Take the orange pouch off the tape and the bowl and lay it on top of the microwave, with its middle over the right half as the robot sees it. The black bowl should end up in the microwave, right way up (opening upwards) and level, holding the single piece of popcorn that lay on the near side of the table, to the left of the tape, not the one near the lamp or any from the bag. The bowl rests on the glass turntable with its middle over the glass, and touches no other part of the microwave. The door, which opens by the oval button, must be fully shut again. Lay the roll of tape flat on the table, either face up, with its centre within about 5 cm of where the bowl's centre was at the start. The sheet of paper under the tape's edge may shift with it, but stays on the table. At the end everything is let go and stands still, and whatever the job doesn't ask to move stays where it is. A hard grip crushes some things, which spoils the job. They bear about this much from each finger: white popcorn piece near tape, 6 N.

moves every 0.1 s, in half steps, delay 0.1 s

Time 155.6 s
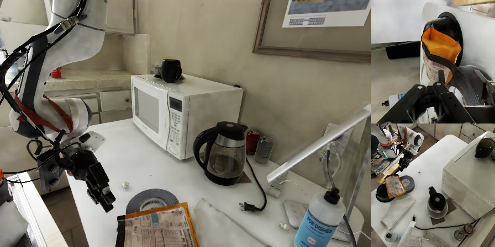C523 R459597339571538441471593524042e438458354

hold
hold
hold
hold
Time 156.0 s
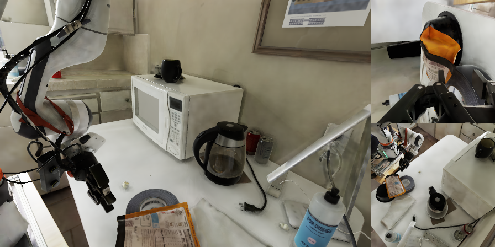C523 R459598339572537441472593524042e439459355

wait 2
R513502489
R527506478
R534508470
R532510466
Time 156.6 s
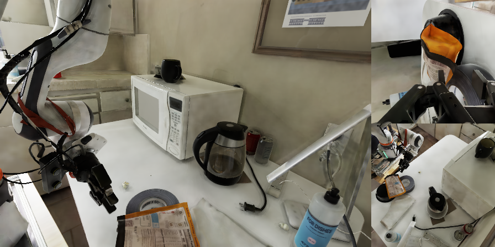C523 R462598339572536441472593523042e440459355

R524512466
R512512473
R506512476502504506500
R504512478502504506500
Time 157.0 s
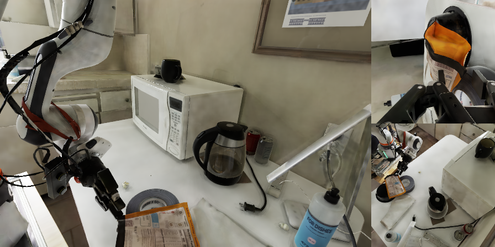C523 R466599336573535441473594522042e441460354

R506512478502504506500
R506514478502504506500
R506516476502502506500
R503516478502502506500
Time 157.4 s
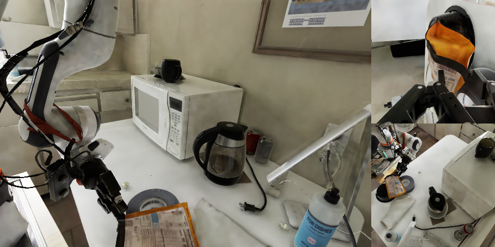C523 R468599334573534441474594522042e442460353

R497514480504504506500
R493512484504504506500
R491510489504504506460
R491510489505502508460
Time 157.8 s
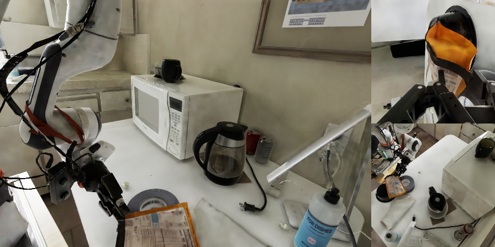C523 R470600333573534441474594522040e443461352

R491510489503502508462
R493506490502502506472
R496502494502502504482
R496502500502502504488
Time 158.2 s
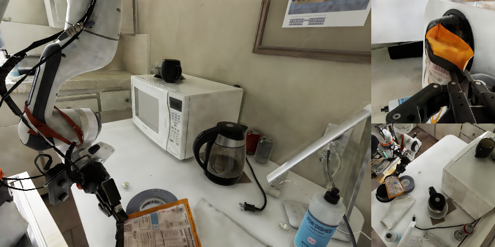C523 R469601331572536441473593523012e444461352

R496500502502500502490
R498500502502500502491
R498498502500500502491
hold
